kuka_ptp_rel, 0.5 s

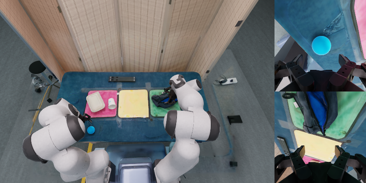R joints 27 7 -40 -134 51 128 -17, 510 -266 169, 15 53 -84, -96 -14 -26, 70. L joints 19 -2 8 -154 -18 129 -65, 297 358 92, -21 -37 -90, 88 -47 -1, 85. Camera -93 -24 1251, 53 -1 -85, -1 -100 1

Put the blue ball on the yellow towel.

R: GRIP(70.2)
L: PTP_REL {A1 -1.05, A2 6.86, A3 -1.28, A4 -1.01, A5 -4.76, A6 7.86, A7 3.42}
